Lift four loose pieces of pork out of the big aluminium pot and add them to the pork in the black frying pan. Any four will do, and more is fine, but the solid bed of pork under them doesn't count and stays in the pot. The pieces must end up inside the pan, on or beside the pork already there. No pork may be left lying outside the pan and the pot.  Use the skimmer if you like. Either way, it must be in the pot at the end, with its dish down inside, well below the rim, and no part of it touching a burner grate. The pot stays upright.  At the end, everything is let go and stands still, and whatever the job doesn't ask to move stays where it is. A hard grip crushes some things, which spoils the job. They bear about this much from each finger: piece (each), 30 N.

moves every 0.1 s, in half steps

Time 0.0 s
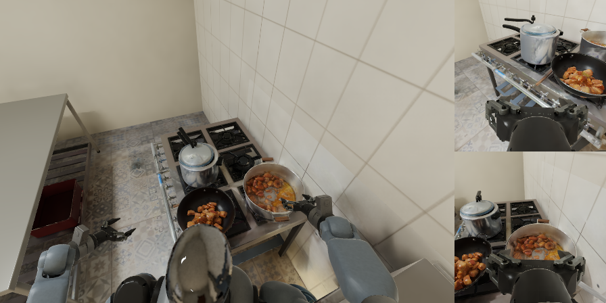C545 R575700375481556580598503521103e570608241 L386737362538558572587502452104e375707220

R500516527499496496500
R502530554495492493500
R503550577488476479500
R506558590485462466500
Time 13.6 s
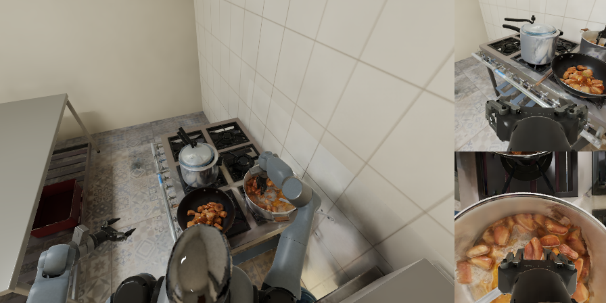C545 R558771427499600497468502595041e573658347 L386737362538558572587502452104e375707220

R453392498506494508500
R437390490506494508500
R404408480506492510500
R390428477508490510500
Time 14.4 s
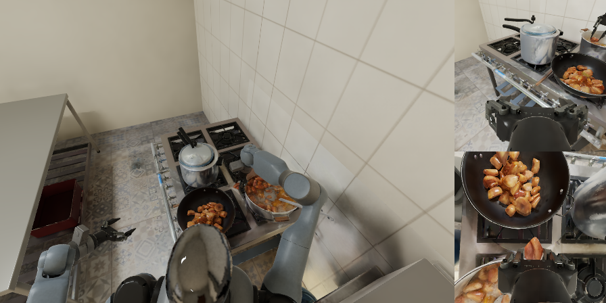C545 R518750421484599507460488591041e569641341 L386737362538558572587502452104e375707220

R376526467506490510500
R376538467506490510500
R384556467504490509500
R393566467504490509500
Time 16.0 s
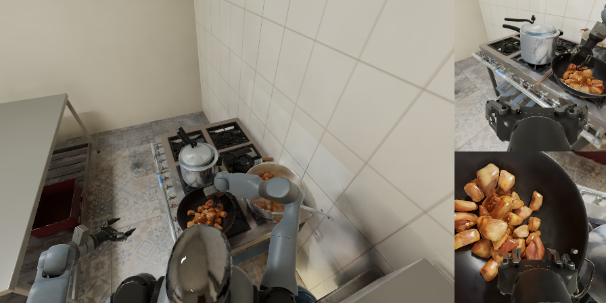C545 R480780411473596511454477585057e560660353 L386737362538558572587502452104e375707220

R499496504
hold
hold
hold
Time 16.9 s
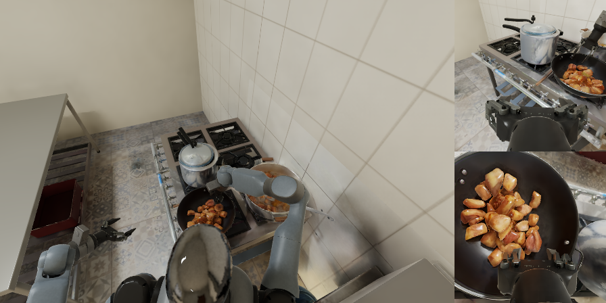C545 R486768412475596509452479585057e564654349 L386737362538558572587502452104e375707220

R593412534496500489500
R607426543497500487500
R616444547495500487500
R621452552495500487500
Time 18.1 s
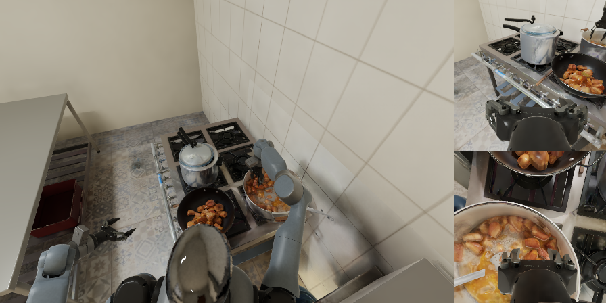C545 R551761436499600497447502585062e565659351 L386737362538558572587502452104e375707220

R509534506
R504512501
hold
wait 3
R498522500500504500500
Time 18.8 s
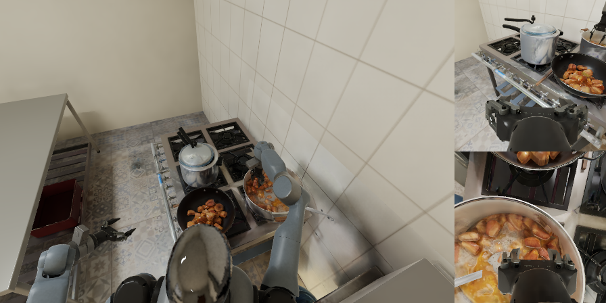C545 R552765437499600497448502585062e565662352 L386737362538558572587502452104e375707220

R498546498500506500500
R499562494498506500500
R502562492498506498500
R500552498
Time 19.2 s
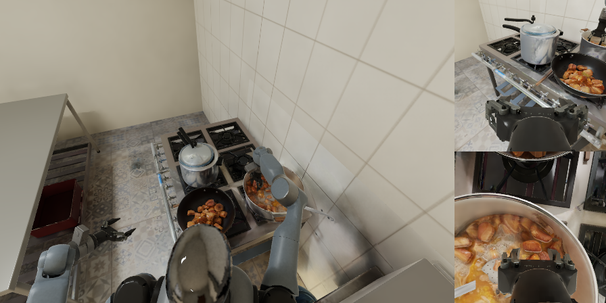C545 R551775437500600498451502587062e564667353 L386737362538558572587502452104e375707220

R501544496
R500534498
R502524498
R502514500500500500494
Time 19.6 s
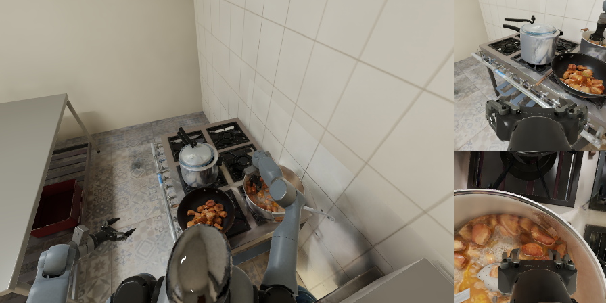C545 R551781436500600498451502587061e564670354 L386737362538558572587502452104e375707220

R502508498500500500494
R502504498500500500488
R502502498498500500488
R502504498498500500488
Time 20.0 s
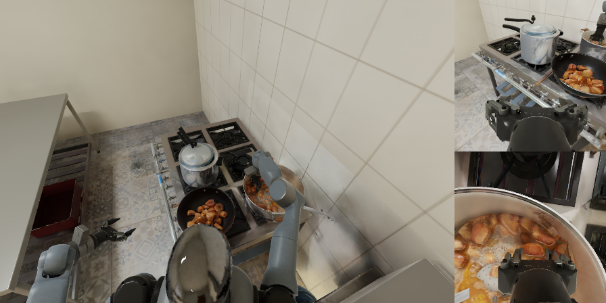C545 R552781437500600497451502587048e564671354 L386737362538558572587502452104e375707220

R500504500500500500488
R498502498500500500488
R498502498500500500488
R498502498500500502488
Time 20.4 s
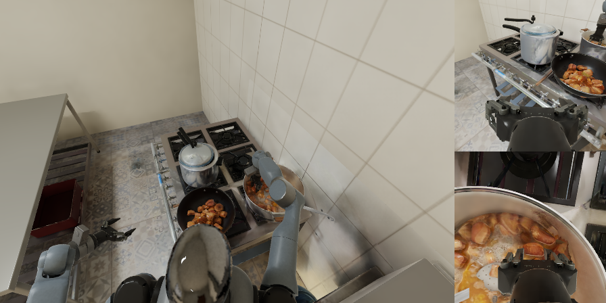C545 R552781437500600498451502587042e564671354 L386737362538558572587502452104e375707220

R498502498500500502488
R498502500500500500494
R498502500500500500494
R498478498500500500494
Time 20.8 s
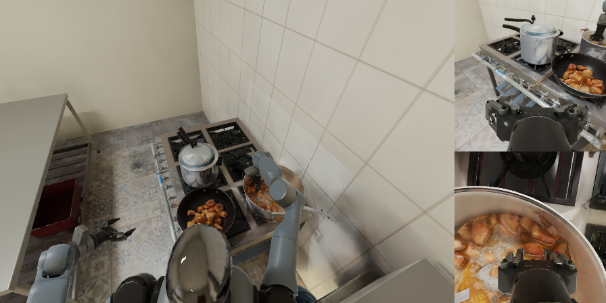C545 R552781436500600497451502587042e564670353 L386737362538558572587502452104e375707220

R498456498500500500504
R492422500502500502500
R489400502503502505500
R472384496505504507500
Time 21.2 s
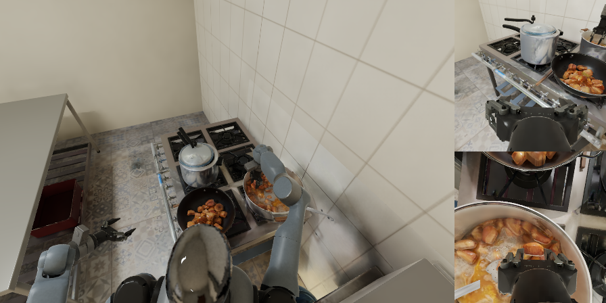C545 R549766435497600498452501588042e566661351 L386737362538558572587502452104e375707220

R458380488505504507500
R431390478504504509500
R412404472506504510500
R396436462506502512500e490432471
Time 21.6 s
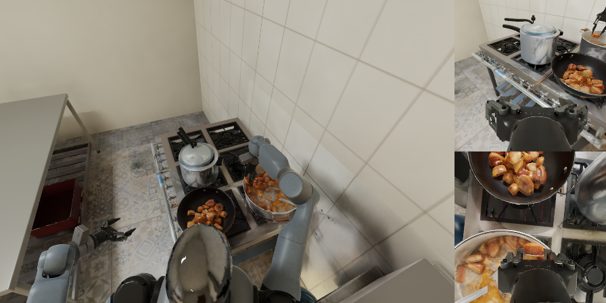C545 R533746430490599501455494589042e567647345 L386737362538558572587502452104e375707220

R385456457505502513500e485442474
R386484453504504509500
R381500454504504511500
R380518452504502511500
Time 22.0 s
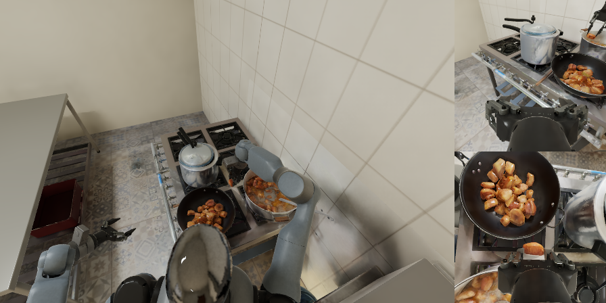C545 R509744422481598505460487591042e564640342 L386737362538558572587502452104e375707220

R384530453506502512500
R386544451504502511500
R389554454504504511500
R397568456502504511500
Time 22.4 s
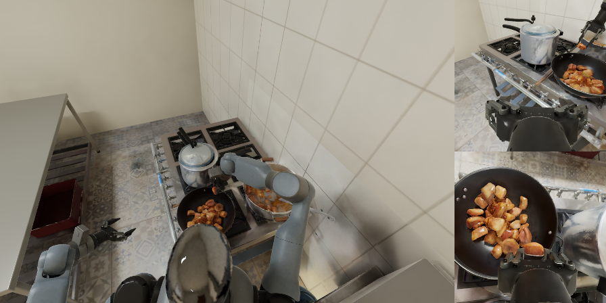C545 R485753414472596510464480591042e561642344 L386737362538558572587502452104e375707220

R404576455502502509500
R422580466503502507500e486560534
R433582470501500506500e490570535
R453576481499502506500
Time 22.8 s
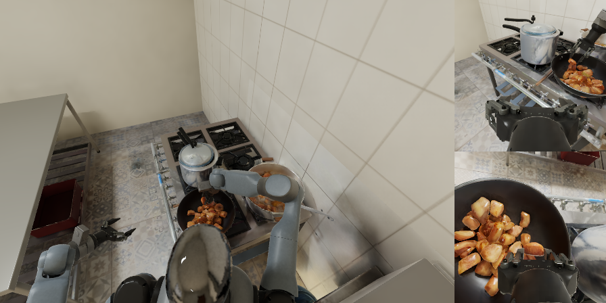C545 R470770407468594512467477591042e557653351 L386737362538558572587502452104e375707220

R470566487
R486546499
R497534503e508540510
R502518509502502500518e517534506
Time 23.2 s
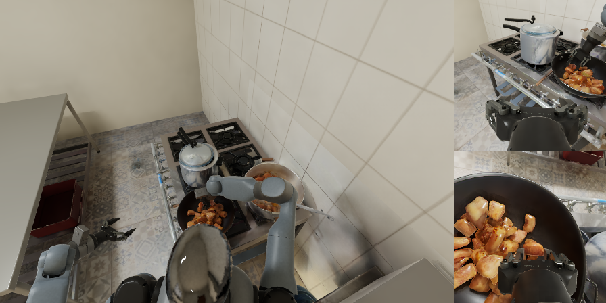C545 R466780405467594512467477591044e556661354 L386737362538558572587502452104e375707220

R499506504502502502518
R501498506502500500513
R503496505
R503496505
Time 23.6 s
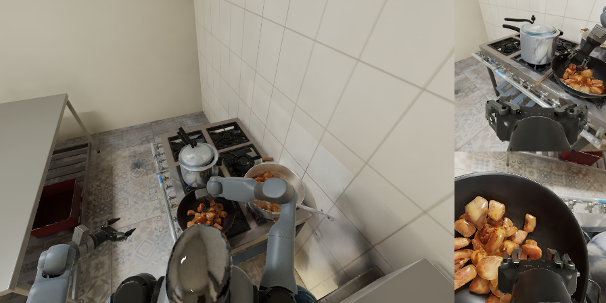C545 R466780405467593512467477591058e557663354 L386737362538558572587502452104e375707220

R503496507
R503496507
R503498505
R501498504
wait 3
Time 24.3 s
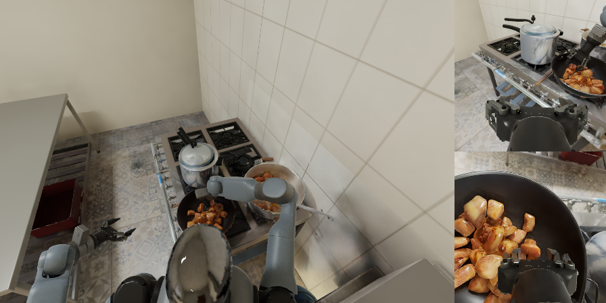C545 R466780406467593512467476591058e557662353 L386737362538558572587502452104e375707220

hold
R511472498
R524444495
R556420496498500498500
R581416494495500497500
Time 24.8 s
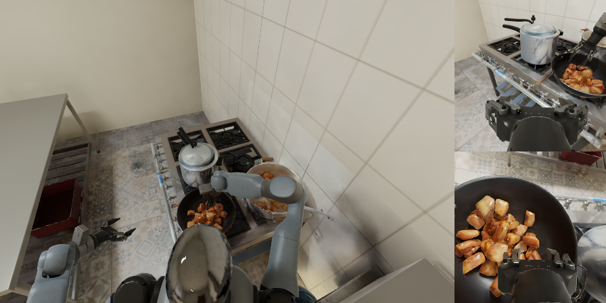C545 R475768406468594511467478592058e563655349 L386737362538558572587502452104e375707220

R607424500493502494500
R619438501491500494500
R625452502491500494500
R628458505492502492500
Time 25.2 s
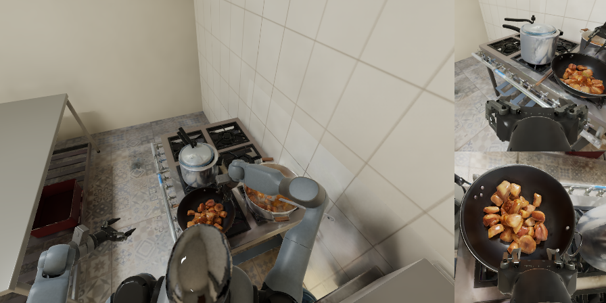C545 R499756405472596504466486593058e576646340 L386737362538558572587502452104e375707220

R632468506492502492496
R633472510492500492500
R636484509492502492500e526478469
R635488510492502492500e518480473
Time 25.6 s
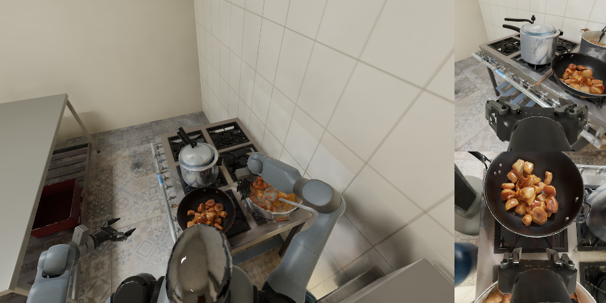C545 R527751406478597497464494593055e584643334 L386737362538558572587502452104e375707220

R640500507492502492500
R639510511493502494500
R624534506493502494500
R610554505495504495500e511520505
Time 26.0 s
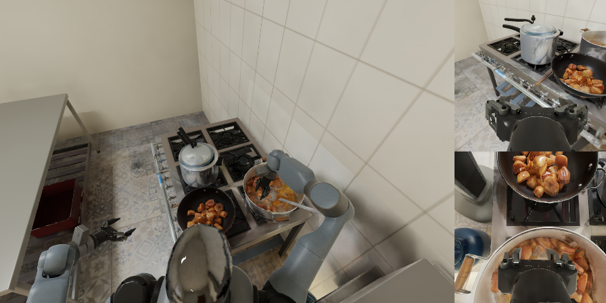C545 R553755407482598493464500593055e589645331 L386737362538558572587502452104e375707220

R566564497e499518512
R533562497
R505538495
R501516496
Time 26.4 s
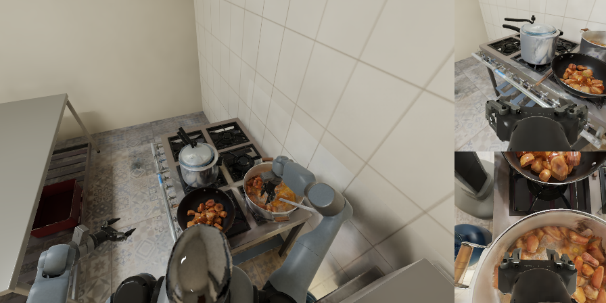C545 R560764407483598492465502594055e589648333 L386737362538558572587502452104e375707220

hold
hold
R494524499
R490546498
R492560492
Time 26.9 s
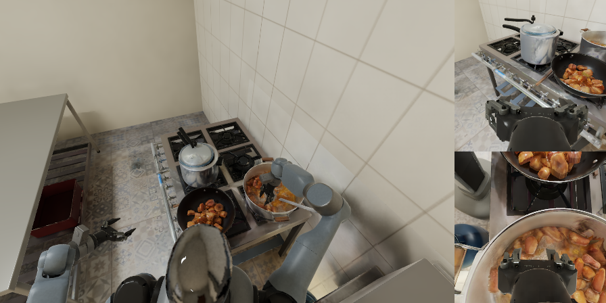C545 R559769407483598493465501594055e589650334 L386737362538558572587502452104e375707220

R492560492
R492552492
R494546492
R497534495
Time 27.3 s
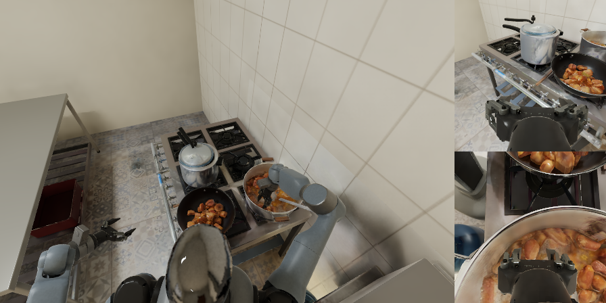C545 R557779406483598492465501594055e588654337 L386737362538558572587502452104e375707220

R497526495e487506511
R498514498498502500494e488502509
R500508498498500500494
R502504500498500500488
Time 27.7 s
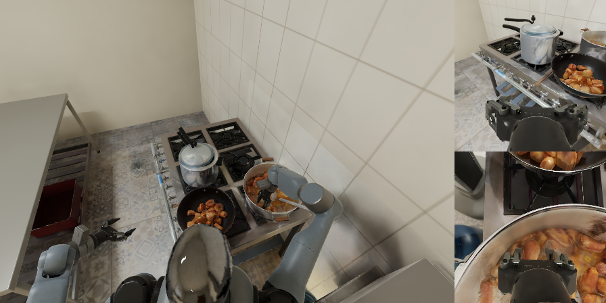C545 R557781406483598492465502594051e587655338 L386737362538558572587502452104e375707220

R500504498498500500488
R500502498500500500488
R498502498500500500488
R500502498500500500488
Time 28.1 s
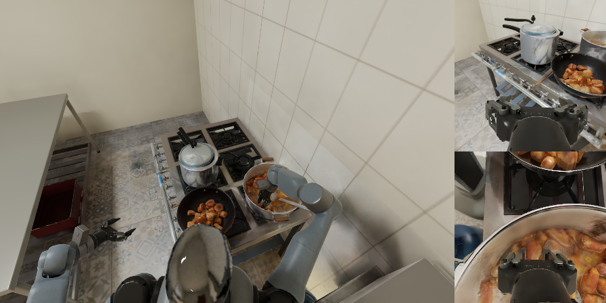C545 R557781406483598492465502594035e586655338 L386737362538558572587502452104e375707220

R500502498500500500488
R500500498500502500488
R500500498500500500488
R500502498500500500488
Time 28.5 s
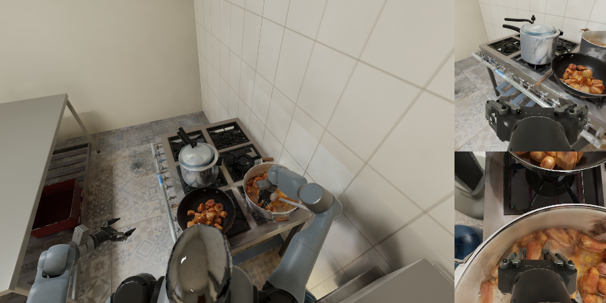C545 R557781406483598492466502594032e586655338 L386737362538558572587502452104e375707220

R500502498500500500494
R500500500500500500494
R500500500500500500494
R502478500500500500504
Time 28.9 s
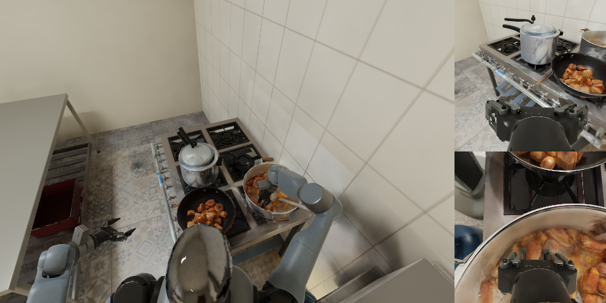C545 R557781406483598491465502594032e587654338 L386737362538558572587502452104e375707220

R502456500
R497424503
R493404505
R477384503
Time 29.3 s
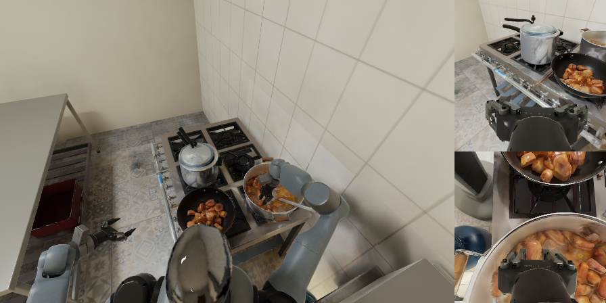C545 R557766405483598491466503594032e587646334 L386737362538558572587502452104e375707220

R466376498e479428468
R439384490e468426470
R426396481
R400432471
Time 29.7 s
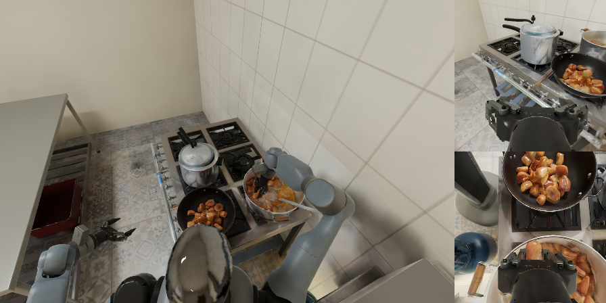C545 R544744402483598492467502594032e582634328 L386737362538558572587502452104e375707220

R384458467
R376498459e441466507
R377520462e437476516
R388546462
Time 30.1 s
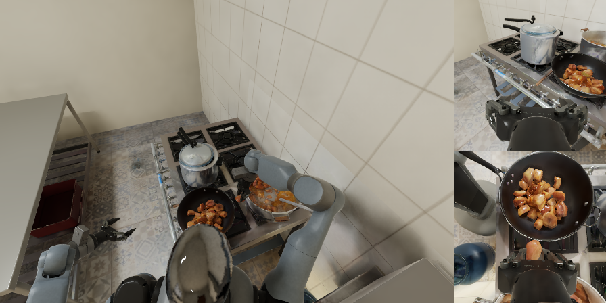C545 R520744395483598492466501594032e571628330 L386737362538558572587502452104e375707220

R392560463
R402580463
R409588467
R428592473
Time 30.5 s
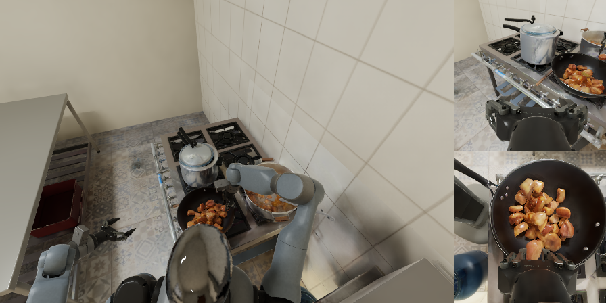C545 R501760389483598492466501594032e562633338 L386737362538558572587502452104e375707220

R441590478e483564549
R462582485e500568543
R472572489
R486550499
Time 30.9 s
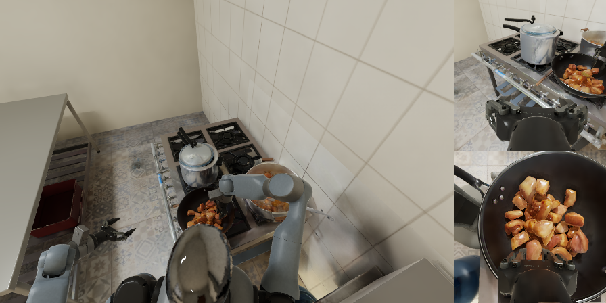C545 R494776386483598491465502594032e560644346 L386737362538558572587502452104e375707220

R491534502
R497518505500500500517e520534511
R499508504500500500517e529534509
R495500503500502502513
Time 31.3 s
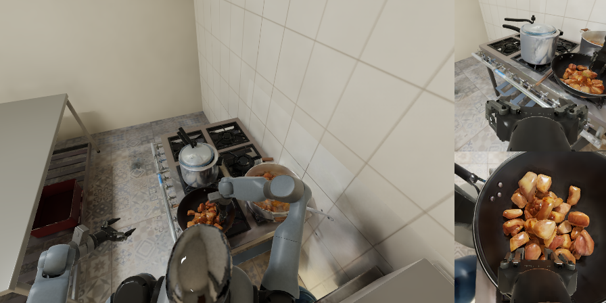C545 R494780386483598491465503594046e562650348 L386737362538558572587502452104e375707220

R495498503
R497498503
R497498503
R497498503
hold
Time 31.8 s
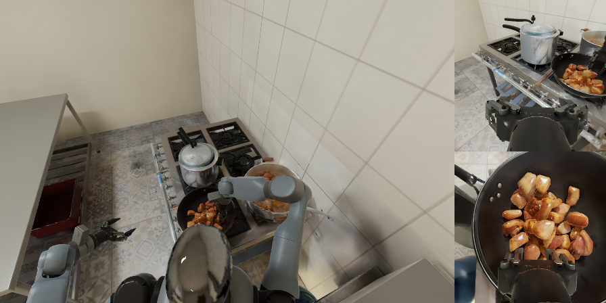C545 R493780386483598491465502594048e562650348 L386737362538558572587502452104e375707220

hold
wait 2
R502472498502500500500
R505444495
R508410481507500504510
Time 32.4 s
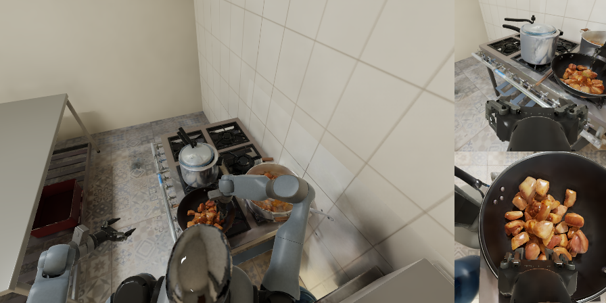C545 R494773385483598493466501594050e565645344 L386737362538558572587502452104e375707220

R513396468513500505510e556430437
R517394453515498506534
R516398440515498507530
R520406433513498505536
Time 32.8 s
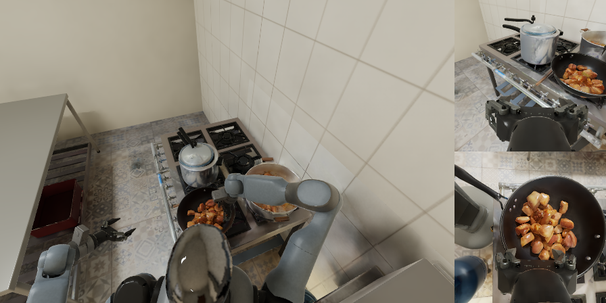C545 R498751377478598503467490594085e577632329 L386737362538558572587502452104e375707220

R520412431511498505522e537430400
R516432440507498504513e520438414
R519450453
R511478472
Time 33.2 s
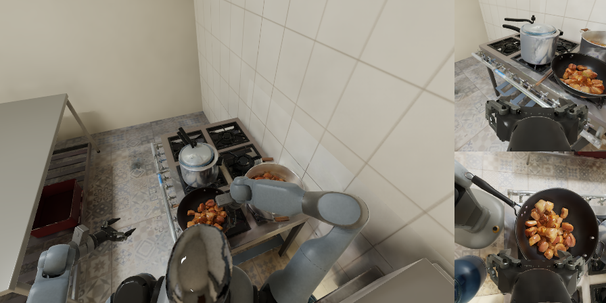C545 R501739367476597507466485593102e583623315 L386737362538558572587502452104e375707220

R504494491
hold
hold
hold
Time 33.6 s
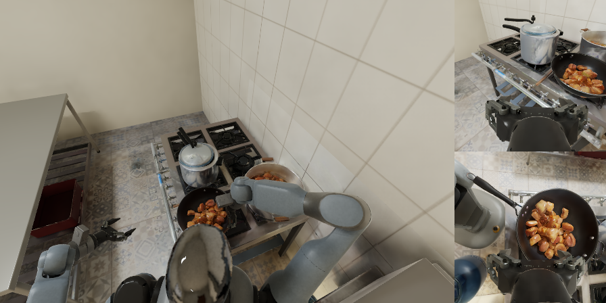C545 R501738366476597507466485593102e584622314 L386737362538558572587502452104e375707220

hold
hold
hold
hold
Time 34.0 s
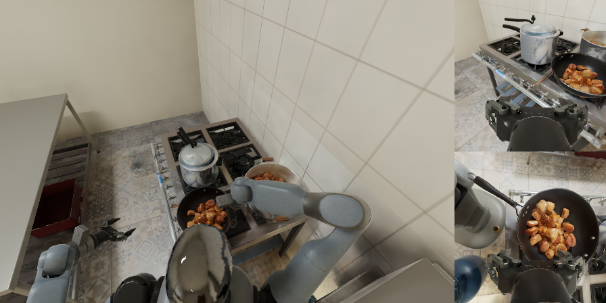C545 R501738366476597507466485593102e584622314 L386737362538558572587502452104e375707220

hold
hold
hold
hold
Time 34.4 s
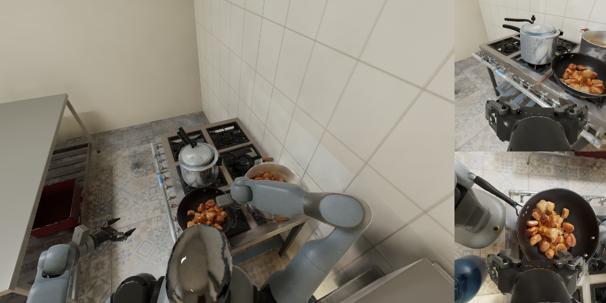C545 R501738366476597507466485593102e584622313 L386737362538558572587502452104e375707220

done
